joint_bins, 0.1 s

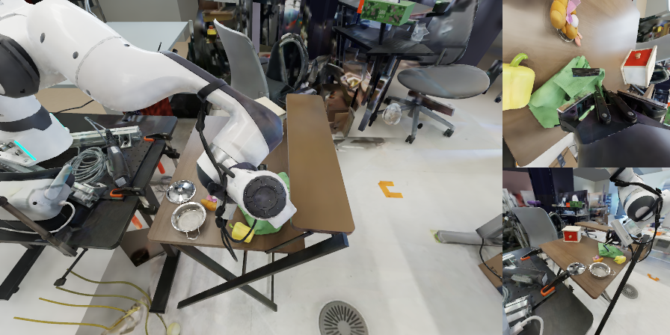R joints -18 72 2 -53 37 103 -35, 712 -62 68, -7 66 -75, 0 75 66, 8. Camera 734 -503 613, -7 69 -72, 99 11 0

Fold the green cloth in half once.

128 127 128 128 128 128 128 1
